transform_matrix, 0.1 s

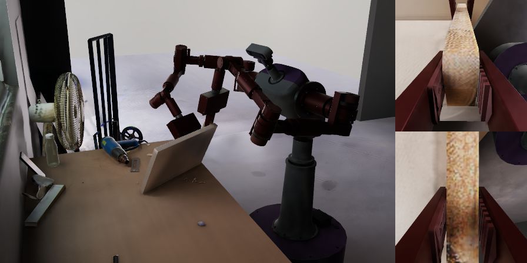R 576 -77 93, -28 59 -76, -90 -43 0, 18. L 547 -14 221, 9 -20 -98, -90 -43 0, 18. Base. Camera 1370 1556 832, -41 -84 -34, -90 44 0
right matrix: 0.324 -0.904 -0.280 0.576 -0.685 -0.428 0.590 -0.077 -0.653 0.001 -0.757 0.093; gripper: 0.018
left matrix: 0.419 -0.903 0.095 0.547 -0.881 -0.429 -0.200 -0.014 0.221 0.000 -0.975 0.221; gripper: 0.018
base: 0.000 0.000 0.000

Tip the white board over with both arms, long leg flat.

right matrix: 0.348 -0.903 -0.252 0.569 -0.731 -0.430 0.530 -0.062 -0.587 0.000 -0.810 0.093; gripper: 0.014
left matrix: 0.419 -0.903 0.093 0.528 -0.881 -0.430 -0.200 0.023 0.221 0.002 -0.975 0.204; gripper: 0.013
